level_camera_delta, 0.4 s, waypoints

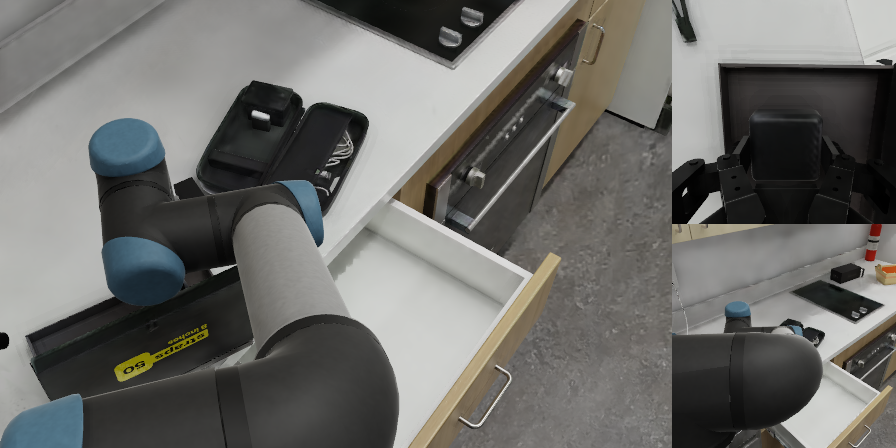R -219 912 621, 1 100 1, 52 0 -85, 58. Camera 952, 0 77 64, 100 0 0

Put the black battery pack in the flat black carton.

R499505500499501501514
